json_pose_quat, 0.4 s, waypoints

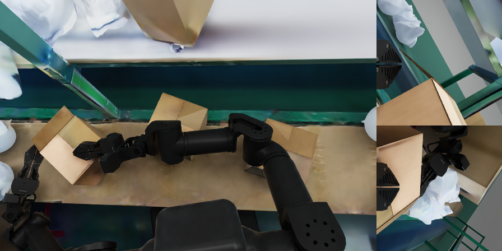R 350 375 209, 10 95 -30, 85 8 52, 2. L 413 565 140, 95 -32 2, -27 -83 -49, 3. Camera 150 -30 1043, 26 2 -96, -16 -99 -6
{"right": {"position": [0.350, 0.375, 0.209], "rotation": [0.253, -0.419, -0.691, -0.533], "gripper": 0.002}, "left": {"position": [0.413, 0.565, 0.140], "rotation": [0.066, -0.641, 0.286, -0.709], "gripper": 0.003}}

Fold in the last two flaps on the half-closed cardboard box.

{"right": {"position": [0.349, 0.375, 0.208], "rotation": [0.251, -0.417, -0.692, -0.532], "gripper": 0.003}, "left": {"position": [0.433, 0.554, 0.133], "rotation": [0.048, -0.646, 0.260, -0.716]}}
